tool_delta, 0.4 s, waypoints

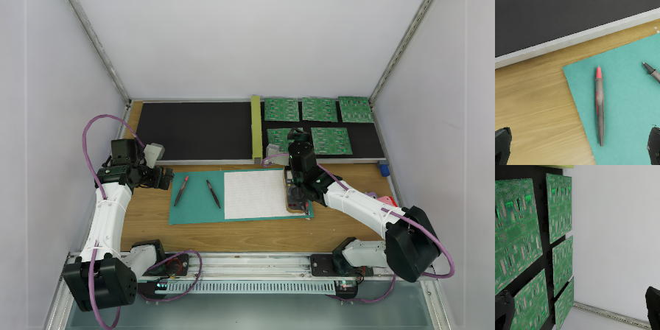R 155 734 522, -2 34 94, -2 -94 34, 87. L -297 780 430, 15 83 53, 96 0 -28, 88. Camera 950, 0 86 51, 100 0 0

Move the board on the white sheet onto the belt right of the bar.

done
